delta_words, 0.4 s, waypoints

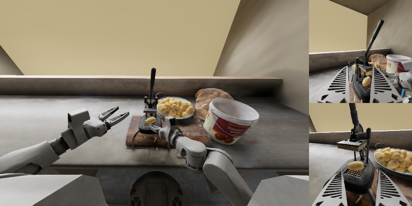R 29 457 438, -35 42 84, 93 6 35, 113. L -182 299 379, 55 8 83, 84 -2 -55, 79. Base. Camera 693, 0 54 84, 100 0 0

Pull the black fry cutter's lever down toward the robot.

R right 55 up 7 near 37 tipaway 0 open 1 L right 28 up 51 away 22 tipaway 9 cw 17 tipleft 5 open 1 B500500500
